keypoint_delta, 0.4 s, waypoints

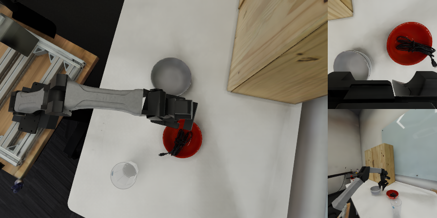R -16 792 116, 22 97 9, -24 14 -96, 59. Camera 916, 0 99 14, 100 0 0

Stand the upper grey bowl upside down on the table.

R487494564517497499445508530
